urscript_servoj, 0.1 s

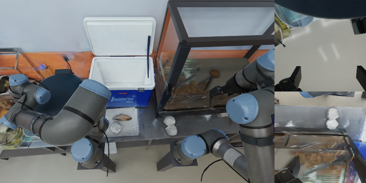R joints -75 -43 -102 -115 88 189, 189 -400 628, 18 1 -98, -10 100 0, 87. L joints -24 -79 -126 -59 117 88, 167 666 384, -38 26 -89, -37 -92 -11, 88. Camera -164 24 1234, 54 -3 -84, -3 -100 2
servoj([-1.3047, -0.7473, -1.7860, -2.0028, 1.5363, 3.2964]) # right
rq_move(1) # right
servoj([-0.4139, -1.3831, -2.1987, -1.0320, 2.0459, 1.5291]) # left
rq_move(0) # left

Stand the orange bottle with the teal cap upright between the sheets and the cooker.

servoj([-0.3974, -1.4068, -2.1819, -1.0373, 2.0061, 1.5436]) # left
